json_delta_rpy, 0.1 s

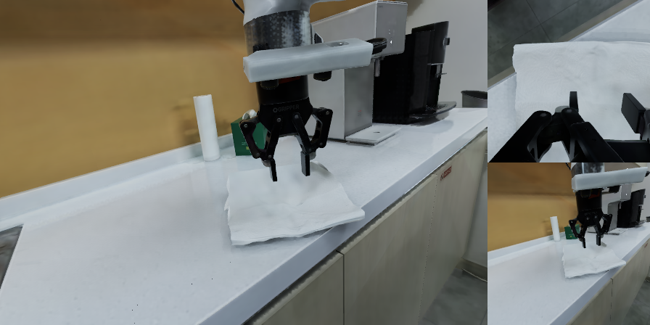R 505 148 94, -1 0 -100, 50 87 -1, 46. Camera 241 403 242, 80 -51 -32, -57 -81 -14

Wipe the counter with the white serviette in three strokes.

{"arm": {"position": {"x": 1.4, "y": 1.4, "z": -1.7}, "rotation": {"roll": 0.1, "pitch": 0.0, "yaw": -0.3}}}
